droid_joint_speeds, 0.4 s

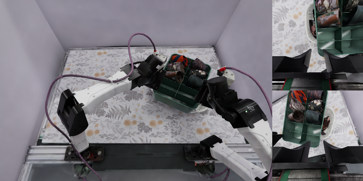R joints 25 45 57 -59 24 37, 203 -265 236, 75 -11 -65, -30 -94 -18, 48. L joints -52 104 95 -39 -10 -16, 307 -54 200, 54 -40 -74, -54 -84 6, 47. Camera -127 22 852, 52 2 -86, 0 -100 -2

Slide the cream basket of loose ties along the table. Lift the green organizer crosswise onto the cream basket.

[-0.02, -0.01, 0.00, 0.01, -0.01, -0.02, 0.48, 0.00, 0.03, 0.00, -0.02, 0.01, -0.01, 0.48]
